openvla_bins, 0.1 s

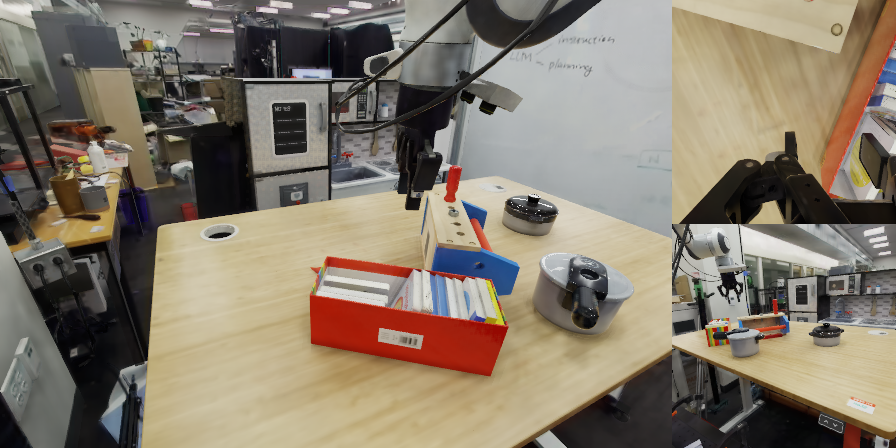R 117 -45 521, -3 85 53, 7 53 -85, 50. Camera 392, 2 -89 -45

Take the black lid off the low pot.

137 124 134 127 122 126 168
